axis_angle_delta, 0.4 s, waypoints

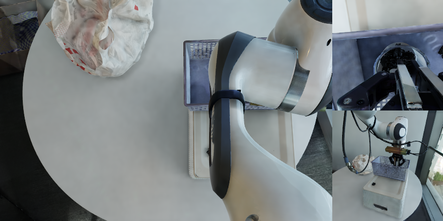R 648 -201 231, -3 0 -100, 13 99 0, 16. Camera 447 -10 933, 19 6 -98, -2 -100 -7

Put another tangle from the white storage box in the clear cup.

position: 0.5 -0.7 -0.8; rotation: -0.16 -0.92 -0.37 1.3; gripper: 2.6
